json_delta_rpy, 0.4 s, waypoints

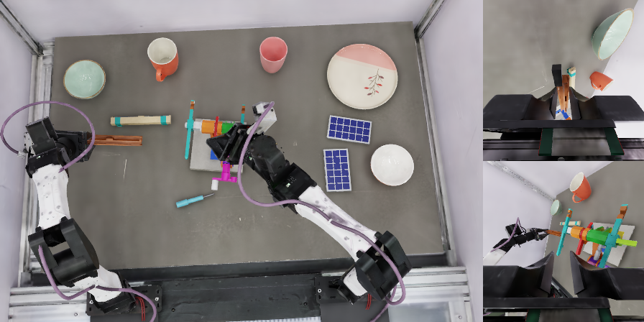R 361 32 245, 71 60 -36, 19 -65 -73, 33. L 423 386 102, 52 -3 -85, 85 -9 52, 24. Camera -14 -11 1441, 26 -1 -97, -5 -100 0

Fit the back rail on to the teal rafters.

{"left": {"position": {"x": 35.1, "y": -46.6, "z": 52.0}, "rotation": {"roll": -2.9, "pitch": -32.1, "yaw": -2.1}, "grip": 0.00}}
